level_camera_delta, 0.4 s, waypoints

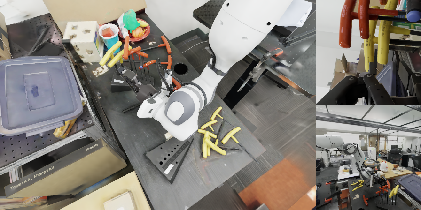R -135 535 406, -71 -5 70, 4 99 11, 38. Camera 706, 0 89 45, 100 0 0

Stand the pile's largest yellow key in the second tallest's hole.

done
